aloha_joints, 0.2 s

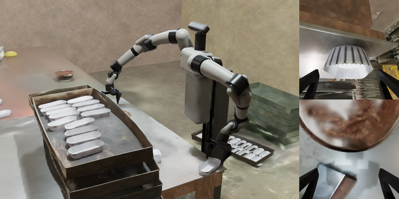R joints -64 58 -90 -52 9 -26 -50, 390 -442 111, -2 14 -99, 99 11 0, 86. L joints -14 85 -120 -111 -120 70 -48, 41 323 39, 53 30 -79, -50 86 -1, 81. Camera 858 1644 914, -31 -89 -34, -94 33 0
[-0.249, 1.488, -2.101, -1.937, -2.091, 1.221, -0.832, 0.90, -1.118, 1.007, -1.569, -0.915, 0.150, -0.459, -0.880, 0.96]

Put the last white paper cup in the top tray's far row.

[-0.199, 1.488, -2.049, -1.931, -2.100, 1.221, -0.843, 0.91, -1.118, 1.007, -1.569, -0.915, 0.150, -0.459, -0.880, 0.97]
